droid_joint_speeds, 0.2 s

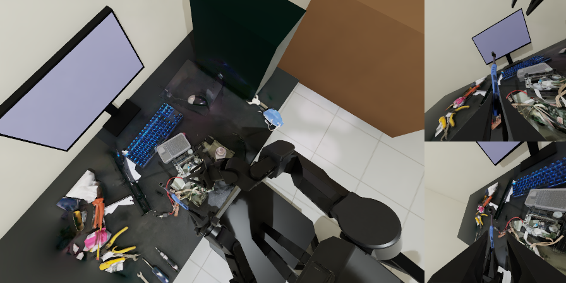R joints -42 17 43 -119 -67 -63 51, 464 -9 277, 62 61 -49, 19 -73 -66, 32. L joints -10 -5 -27 108 -34 24 -15, 389 104 158, 99 0 11, 5 -89 -45, 11. Camera 381 -26 961, 15 -19 -97, -78 -63 0

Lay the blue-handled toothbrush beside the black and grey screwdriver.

[0.07, 0.32, -0.30, -0.13, -0.20, 0.18, 0.14, 0.67, -0.47, -0.35, 0.30, 0.44, 1.01, -0.10, -0.10, 1.00]
